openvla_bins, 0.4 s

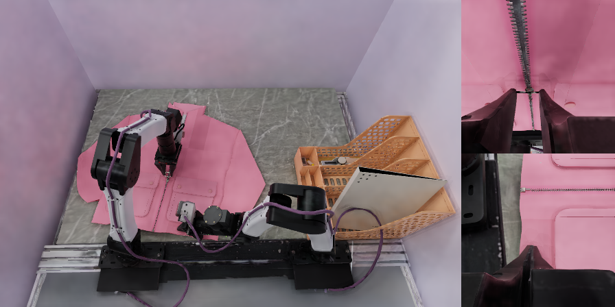R -169 249 927, -94 6 34, 14 -85 52, 0. L -233 67 1039, -5 59 81, 99 14 -3, 25. Camera 968, 2 -51 -86

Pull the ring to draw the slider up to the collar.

128 128 128 128 128 128 0 134 91 150 152 131 126 0
